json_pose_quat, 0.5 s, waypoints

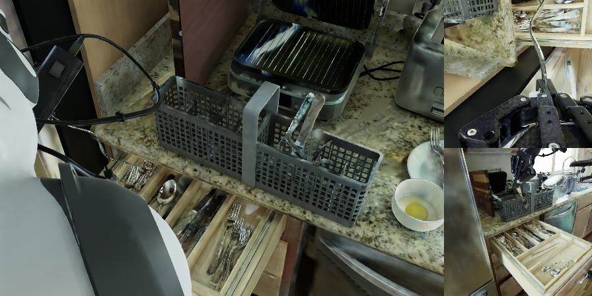R 466 333 270, 47 1 -88, -84 30 -45, 3. Camera -69 -119 871, 65 18 -74, 26 -97 0
{"arm": {"position": [0.466, 0.333, 0.270], "rotation": [0.198, -0.574, 0.782, -0.140], "gripper": 0.003}}

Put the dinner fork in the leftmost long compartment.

{"arm": {"position": [0.423, 0.409, 0.176], "rotation": [0.104, -0.821, 0.538, -0.158], "gripper": 0.000}}
